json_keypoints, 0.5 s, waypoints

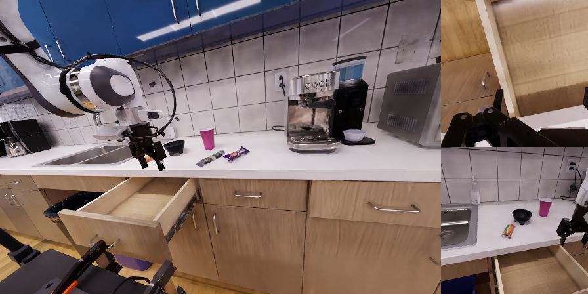R 439 92 239, 6 0 -100, 16 99 1, 87. Camera 85 -306 432, 90 33 -30, 30 -94 -14
{"arm": {"points": [431.8, 91.9, 359.3, 430.9, 39.1, 238.9, 447.5, 145.2, 240.1]}}

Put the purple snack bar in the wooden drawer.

{"arm": {"points": [580.2, -65.8, 379.4, 564.3, -115.3, 258.6, 601.8, -14.7, 260.2]}}
